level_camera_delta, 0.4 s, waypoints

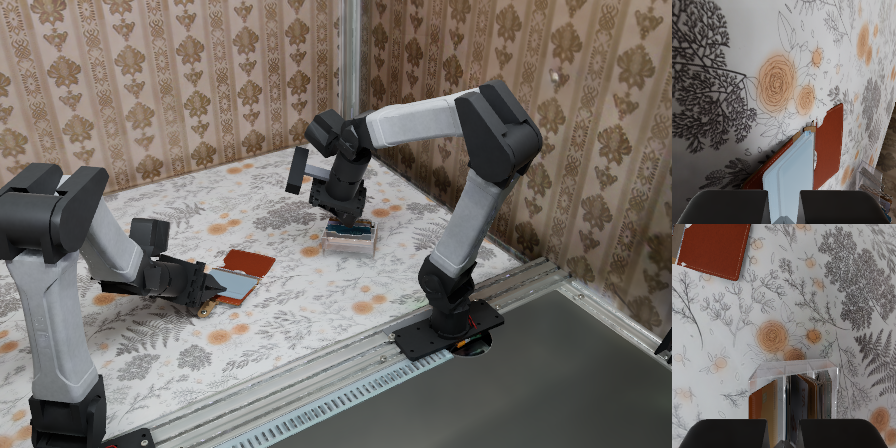R 29 672 1026, -25 91 35, 13 -32 94, 0. L -211 740 908, 33 63 70, 26 -78 57, 0. Camera 762, 0 55 84, 100 0 0

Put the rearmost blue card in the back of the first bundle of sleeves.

R493465496503500504500 L499506497497500501500
